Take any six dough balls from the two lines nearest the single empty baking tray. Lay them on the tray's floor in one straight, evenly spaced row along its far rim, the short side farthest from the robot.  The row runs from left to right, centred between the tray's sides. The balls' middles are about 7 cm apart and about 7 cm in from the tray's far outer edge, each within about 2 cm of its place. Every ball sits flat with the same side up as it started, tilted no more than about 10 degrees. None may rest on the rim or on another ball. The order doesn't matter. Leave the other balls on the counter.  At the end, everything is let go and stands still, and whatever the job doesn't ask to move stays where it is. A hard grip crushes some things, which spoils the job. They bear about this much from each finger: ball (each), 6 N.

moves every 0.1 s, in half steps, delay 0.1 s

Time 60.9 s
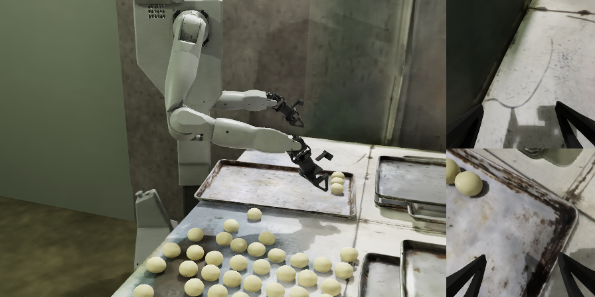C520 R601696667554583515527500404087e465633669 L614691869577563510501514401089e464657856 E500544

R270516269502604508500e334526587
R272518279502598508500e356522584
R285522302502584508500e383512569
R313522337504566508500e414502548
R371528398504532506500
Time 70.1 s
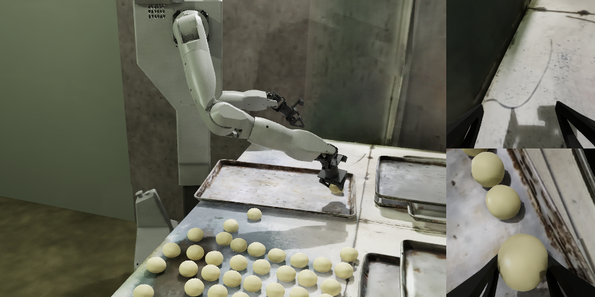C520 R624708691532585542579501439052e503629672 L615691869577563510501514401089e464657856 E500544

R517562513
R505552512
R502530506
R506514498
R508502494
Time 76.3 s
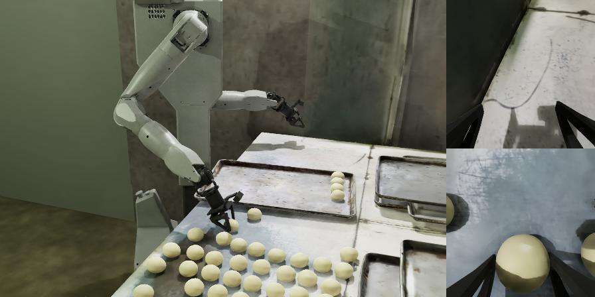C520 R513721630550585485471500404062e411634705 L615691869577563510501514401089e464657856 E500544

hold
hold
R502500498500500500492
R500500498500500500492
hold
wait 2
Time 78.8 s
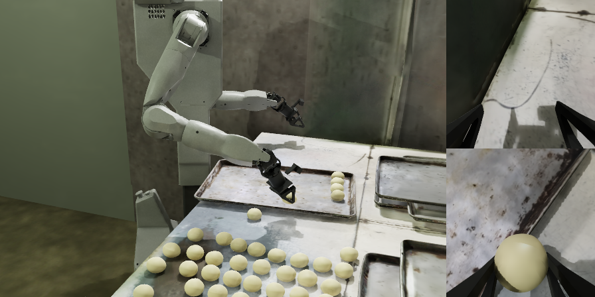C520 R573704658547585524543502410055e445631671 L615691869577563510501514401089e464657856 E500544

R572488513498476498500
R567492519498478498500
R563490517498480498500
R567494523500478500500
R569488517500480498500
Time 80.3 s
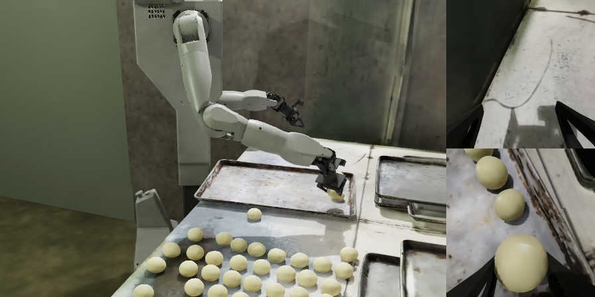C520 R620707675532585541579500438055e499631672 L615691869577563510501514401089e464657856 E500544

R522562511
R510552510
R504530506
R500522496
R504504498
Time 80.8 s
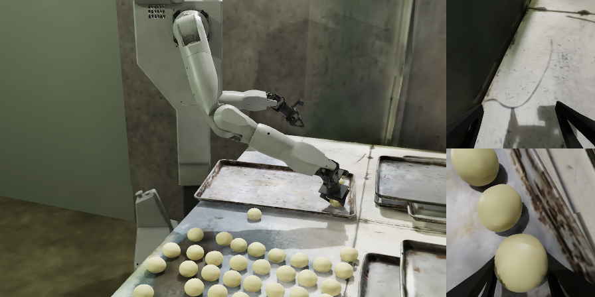C520 R622719677531585542579501439055e507633679 L614691869577563510501514401089e464657856 E500544

R506498500
R504498502
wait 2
R502504500
R502508500
R502506502
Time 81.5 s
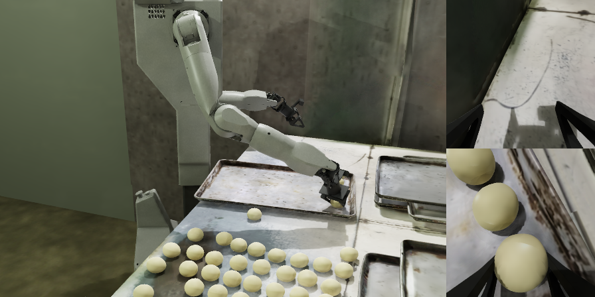C520 R623719676532585542579500438055e508633679 L614691869577563510501514401089e464657856 E500544

R500504502
hold
hold
R500498502500498502534
R498494502500498502534
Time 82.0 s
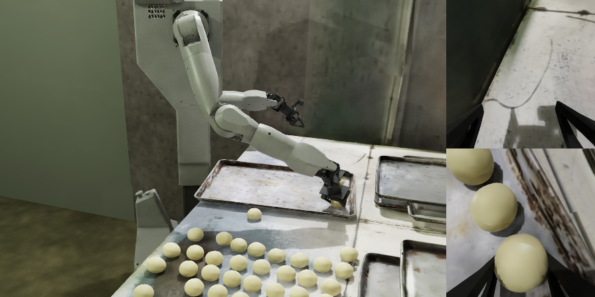C520 R624720677532585542579500438061e508633679 L614691869577563510501514401089e464657856 E500544

R498470500500500500522
R496452500
R489426481500504500500
R476416461500508502500
R453436426500518502500
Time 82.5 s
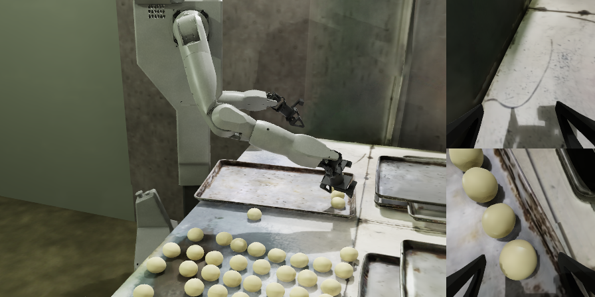C520 R626707676534584542578499438088e505631675 L614691869577563510501514401089e464657856 E500544

R459474436500516504500
R445494425498522506500
R460500456500516504500
R445504432500524502500
R435504395500538502500
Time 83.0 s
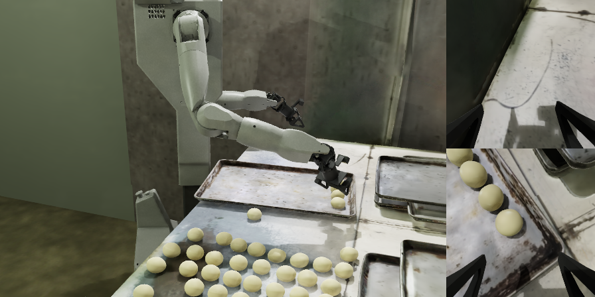C520 R617698661540584536567500426088e492629666 L614691869577563510501514401089e464657856 E500544

R426502373500548502500
R414516370500550506500
R413522382502550506500
R419520392502550504500
R423518394502550504500
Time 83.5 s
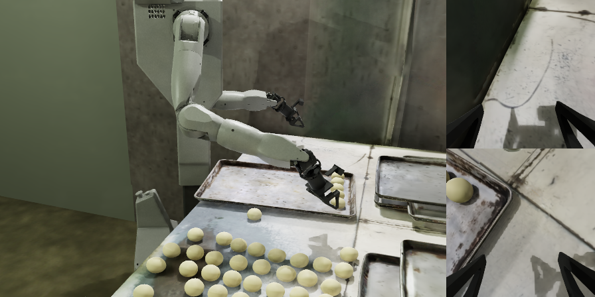C520 R602696628552584515530499405088e478629664 L614691869577563510501514401089e464657856 E500544

R423518390504550504500
R425516388504548502500
R425516384502546502500
R425514386502542502500
R427514387504538502500
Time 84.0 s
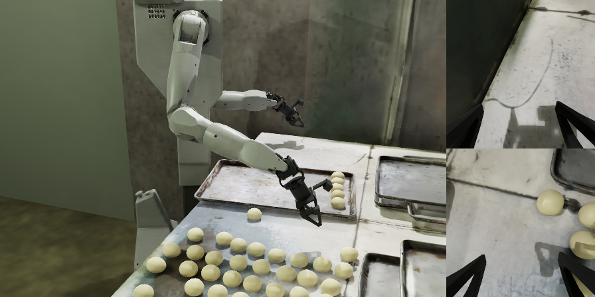C520 R586697598554584493488499401088e471631666 L614691869577563510501514401089e464657856 E500544

R435516397504526502500
R444518409502514502500
R465516430
R478518447
R489520473
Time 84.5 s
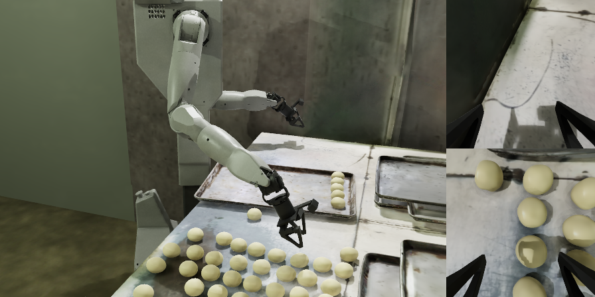C520 R571702576551585485472500404088e473629663 L614691869577563510501514401089e464657856 E500544

R496522492
R498518502
R498510504
R498502500
hold
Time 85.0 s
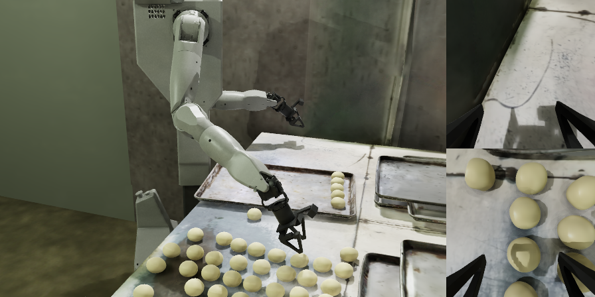C520 R570705573551585485472500404088e477627662 L614691869577563510501514401089e464657856 E500544

hold
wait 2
R498516500500500502495
R498532500500500502495
R498550498500502500495
R500560496500502500495
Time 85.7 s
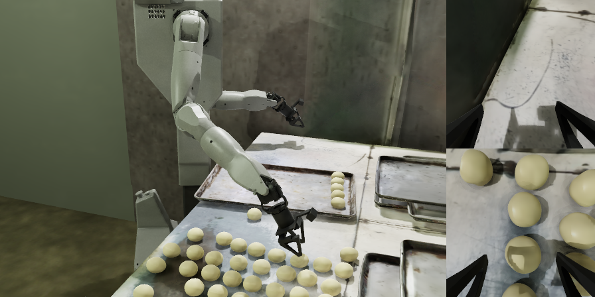C520 R570709573551585485472500404083e479627662 L614691869577563510501514401089e464657856 E500544

R500554498502502500495
R502540498502502498495
R502524496500500498495
R504512496500500500495
R502504496500500500495
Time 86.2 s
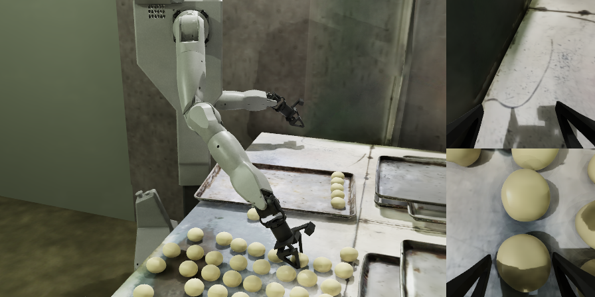C520 R569721573551585486472501404073e489627663 L614691869577563510501514401089e464657856 E500544

R502498496498500500495
R500498498500500500495
R498500500500500500495
R500498500500500500495
R498500500500500500495
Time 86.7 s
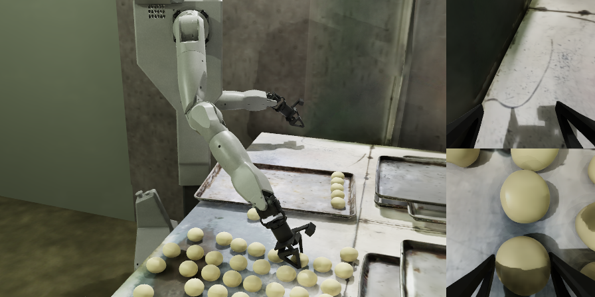C520 R570721573551585485472501404063e490626663 L614691869577563510501514401089e464657856 E500544

hold
hold
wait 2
R502500500500500500494
R502500500500500500494
hold
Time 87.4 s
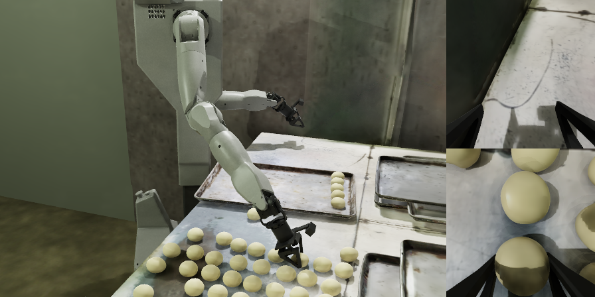C520 R570721573551585485472501404056e490626663 L614691869577563510501514401089e464657856 E500544

hold
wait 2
R498492500
R500482500
R502456500
R496442500
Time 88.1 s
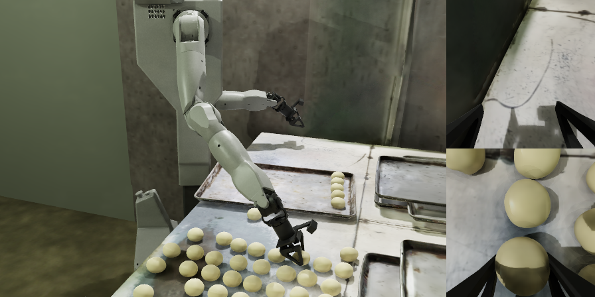C520 R571718573551585486472501404055e488627663 L614691869577563510501514401089e464657856 E500544

R515434531498492500500
R531436561498484502500
R552456592500470500500
R555484611502460500500
R563496615500452500500
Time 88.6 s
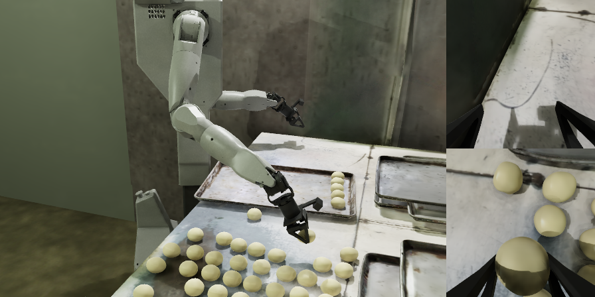C520 R577704586552585493485500401055e475628663 L614691869577563510501514401089e464657856 E500544

R565494609498450498500
R566490603498448498500
R570488601498448498500
R578482601498446496500
R578478601500446496500
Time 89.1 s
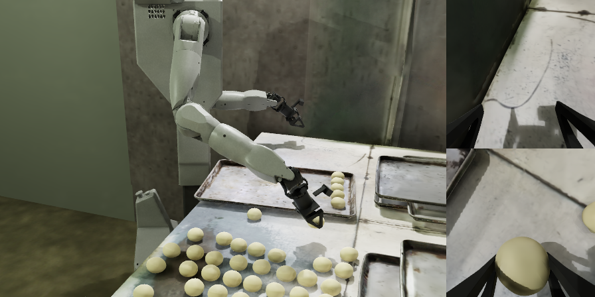C520 R591707615549586517531501405055e478627662 L614691869577563510501514401089e464657856 E500544

R576480601500448498500
R578482599498452496500
R578484601500456496500
R577486605500458496500
R577502605500468496500
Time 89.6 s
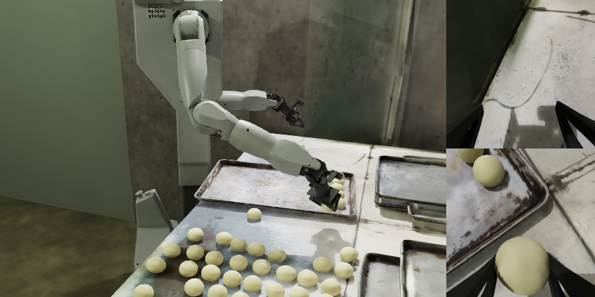C520 R607705642536586537570501428055e492626664 L614691869577563510501514401089e464657856 E500544

R577518607502476496500
R553546578502488498500
R534562550
R517556519
R504548502
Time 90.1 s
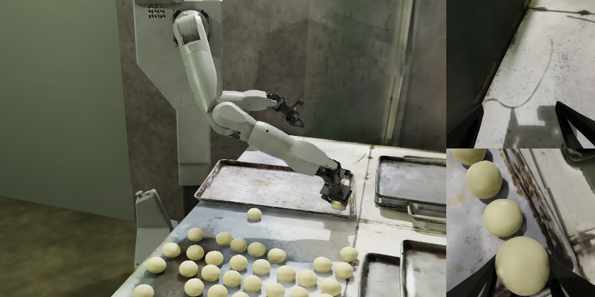C520 R621714662532585543580500439055e508629674 L614691869577563510501514401089e464657856 E500544

R504528500
R502518500
R510500502
R508498500
hold
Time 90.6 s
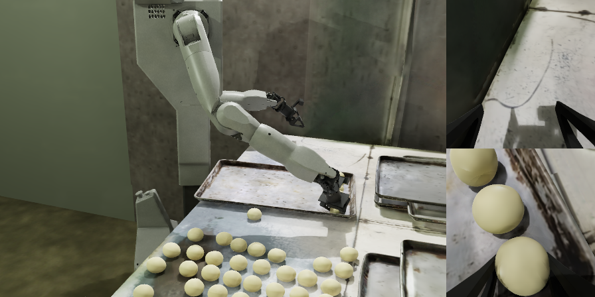C520 R620720661532585542579501439055e511630677 L614691869577563510501514401089e464657856 E500544

hold
hold
R504498502
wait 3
R502496500500500500533
R500492500500500500533
R498472498500500500521
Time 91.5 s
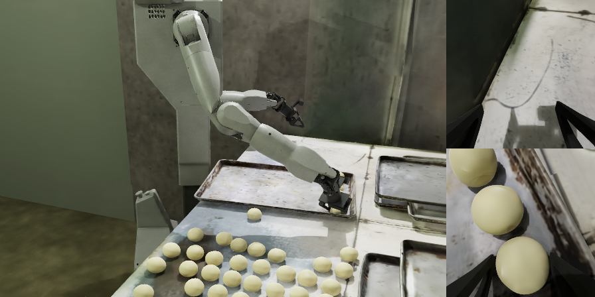C520 R620720661532585542579500439075e511630677 L614691869577563510501514401089e464657856 E500544

R498454500
R492424494
R482410491
R460422498
R460454500
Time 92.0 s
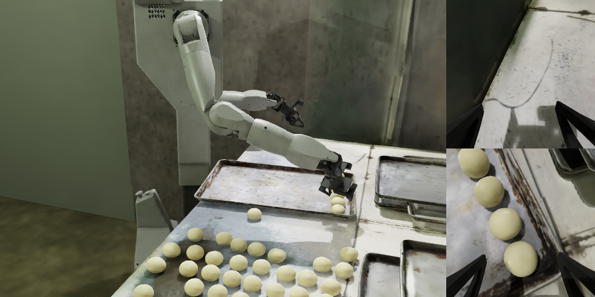C520 R621703662534584542579499439087e503628670 L614691869577563510501514401089e464657856 E500544

R442470507
R450482510
R443484513
R436486509
R444482507
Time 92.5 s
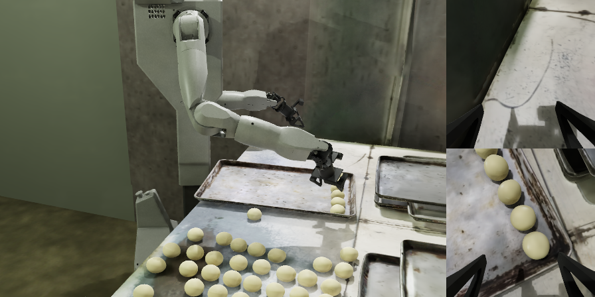C520 R611694664533584542579499439087e490626663 L614691869577563510501514401089e464657856 E500544

R450498504
R472504503
R486502503
R494502502
hold
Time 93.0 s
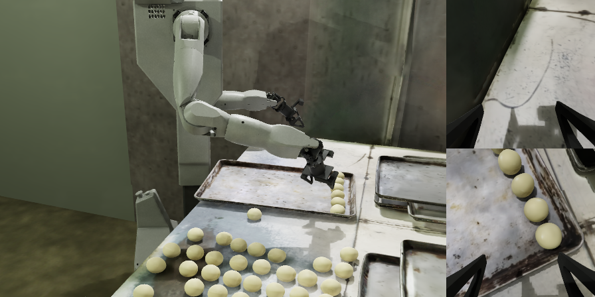C520 R603693665532585542580500439087e481625660 L614691869577563510501514401089e464657856 E500544

hold
hold
hold
hold
hold
hold
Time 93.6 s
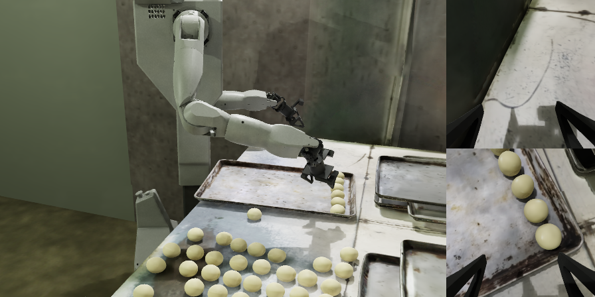C520 R603693665532585542579500439087e481625660 L614691869577563510501514401089e464657856 E500544

hold
hold
hold
hold
hold
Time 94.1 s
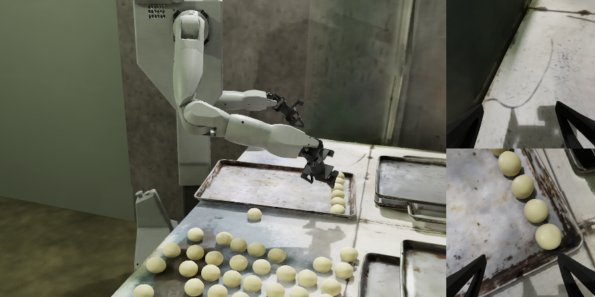C520 R603693665532585542579500439087e481625660 L614691869577563510501514401089e464657856 E500544

hold
hold
hold
hold
hold
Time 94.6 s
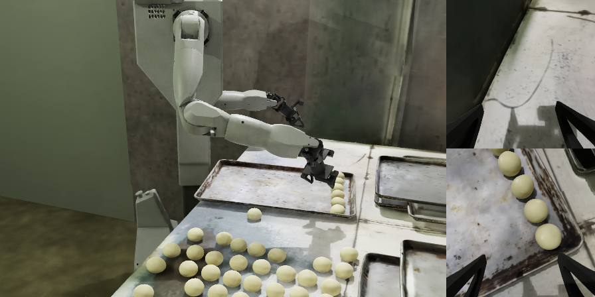C520 R603693665532585542579500439087e481625660 L614691869577563510501514401089e464657856 E500544

done
